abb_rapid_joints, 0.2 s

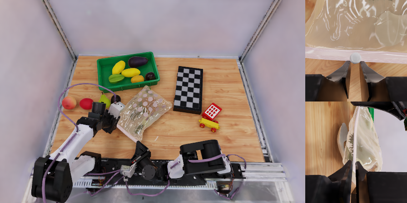R joints 98 117 39 60 53 -66, 107 102 71, 72 67 -18, 24 1 97, 4. L joints -10 58 28 -29 15 23, 208 231 55, 45 -36 -82, -61 -79 1, 14. Camera -173 29 959, 51 0 -86, 1 -100 1
T_ROB_R: MoveAbsJ [97.7,117.5,39.4,60.1,52.9,-66.1], vmax, fine, tool0;
T_ROB_R: g_MoveTo 4.0;
T_ROB_L: MoveAbsJ [-10.2,57.6,27.9,-28.6,15.5,22.9], vmax, fine, tool0;
T_ROB_L: g_MoveTo 14.0;

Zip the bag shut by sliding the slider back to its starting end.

T_ROB_R: MoveAbsJ [97.7,117.1,38.9,59.6,53.0,-66.5], vmax, fine, tool0;
T_ROB_R: g_MoveTo 0.0;
T_ROB_L: MoveAbsJ [-1.2,65.4,31.9,-27.7,20.6,34.4], vmax, fine, tool0;
T_ROB_L: g_MoveTo 0.0;
